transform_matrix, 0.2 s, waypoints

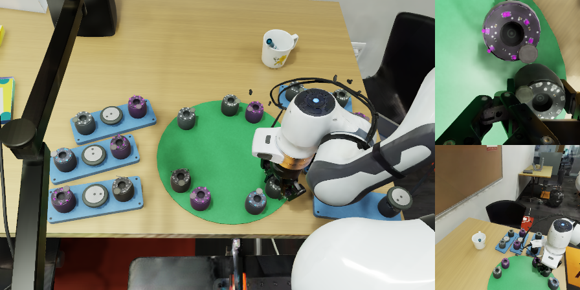R 399 -39 24, -1 0 -100, -86 -51 1, 52. Camera -12 202 877, 53 -10 -84, -5 -100 9
matrix: 0.507 -0.862 -0.007 0.399 -0.862 -0.507 -0.005 -0.039 0.000 0.009 -1.000 0.024; gripper: 0.052

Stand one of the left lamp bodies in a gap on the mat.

matrix: 0.508 -0.861 -0.007 0.398 -0.861 -0.508 -0.005 -0.041 0.001 0.008 -1.000 0.025; gripper: 0.082
